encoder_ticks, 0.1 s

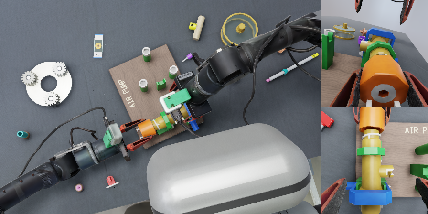R joints 29 152 -51 -15 -68 1, 310 -19 150, -7 42 -91, 98 18 1, 74. L joints 13 128 -71 74 -28 -32, 280 87 81, 17 -99 -1, -97 -16 20, 43. Camera 166 75 1037, 17 -5 -98, -26 -96 0
2374,3775,1463,1880,1273,2055,74,2191,3503,1241,2891,1728,1679,43

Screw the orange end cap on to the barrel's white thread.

2374,3775,1463,1880,1273,2055,75,2191,3507,1242,2887,1734,1687,0
